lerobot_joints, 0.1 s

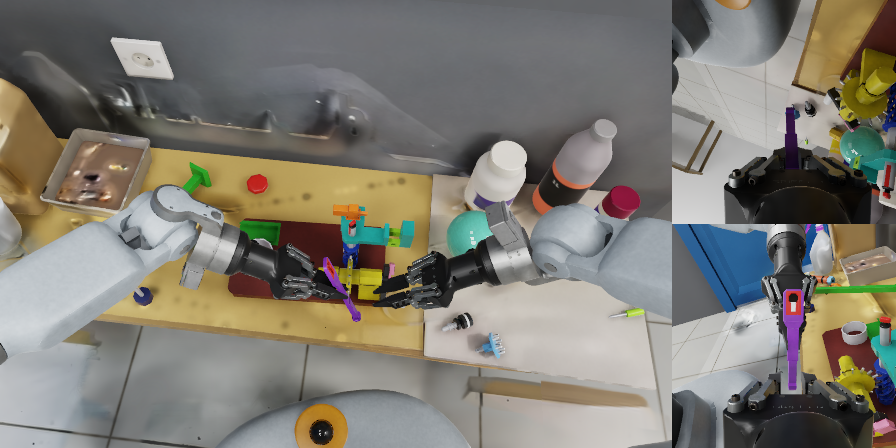R joints 48 14 -118 110 74 -1 -42, 346 -136 188, 8 86 -51, 90 -28 -33, 24. L joints -13 -52 72 -87 111 -12 -57, 369 -79 188, -36 -81 -45, 92 -23 -33, 15. Camera 84 -4 991, 45 -10 -89, -23 -97 0
{"right_j1.pos": 48.5, "right_j2.pos": 13.7, "right_j3.pos": -118.4, "right_j4.pos": 110.3, "right_j5.pos": 74.4, "right_j6.pos": -1.3, "right_j7.pos": -42.5, "right_grip.pos": 23, "left_j1.pos": -12.8, "left_j2.pos": -51.6, "left_j3.pos": 72.1, "left_j4.pos": -87.5, "left_j5.pos": 111.4, "left_j6.pos": -12.4, "left_j7.pos": -56.8, "left_grip.pos": 15}

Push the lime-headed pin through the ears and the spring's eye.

{"right_j1.pos": 49.2, "right_j2.pos": 12.7, "right_j3.pos": -114.7, "right_j4.pos": 108.8, "right_j5.pos": 72.9, "right_j6.pos": -8.1, "right_j7.pos": -46.9, "right_grip.pos": 23, "left_j1.pos": -15.4, "left_j2.pos": -52.6, "left_j3.pos": 71.7, "left_j4.pos": -87.3, "left_j5.pos": 112.4, "left_j6.pos": -13.9, "left_j7.pos": -57.2, "left_grip.pos": 0}
